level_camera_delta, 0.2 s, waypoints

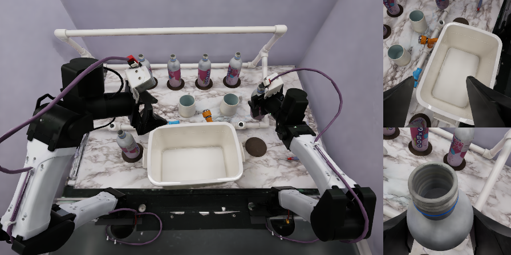R 266 636 495, -35 27 90, 89 -21 40, 64. L -89 451 311, 84 38 39, 42 0 -91, 74. Camera 855, 0 87 49, 100 0 0

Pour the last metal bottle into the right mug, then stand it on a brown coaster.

R494523420498464521493 L500500501500500500499
